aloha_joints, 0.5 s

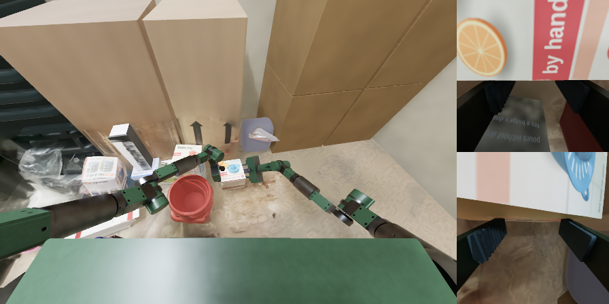R joints 135 -84 -143 -38 63 39 -96, 674 -99 85, 39 45 -81, 85 17 50, 72. L joints -127 -107 141 -31 -25 62 39, 633 70 91, 2 -13 -99, -98 -19 1, 55. Torso joints 235. Base. Camera 139 1 972, 62 1 -79, 0 -100 -1
[-2.208, -1.861, 2.453, -0.542, -0.437, 1.091, 0.678, 0.63, 2.360, -1.464, -2.495, -0.655, 1.096, 0.684, -1.668, 0.84, 0.235, 0.000, 0.000, 0.000]

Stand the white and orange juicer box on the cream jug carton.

[-2.189, -1.791, 2.468, -0.814, -0.434, 1.285, 0.621, 0.62, 2.363, -1.395, -2.477, -0.897, 0.934, 0.814, -1.419, 0.82, 0.235, 0.000, 0.000, 0.000]
